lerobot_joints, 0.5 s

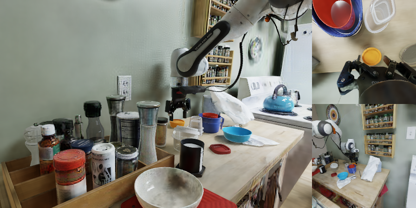R joints -3 37 11 -100 -9 135 18, 656 76 39, -3 -1 -100, 10 99 -1, 87. Camera 42 780 292, 73 -66 -19, -66 -75 3
{"j1.pos": -2.7, "j2.pos": 36.9, "j3.pos": 10.6, "j4.pos": -99.7, "j5.pos": -9.2, "j6.pos": 135.1, "j7.pos": 17.6, "grip.pos": 100}

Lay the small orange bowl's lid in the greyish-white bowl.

{"j1.pos": -2.6, "j2.pos": 38.4, "j3.pos": 10.4, "j4.pos": -100.3, "j5.pos": -9.8, "j6.pos": 138.5, "j7.pos": 18.0, "grip.pos": 100}
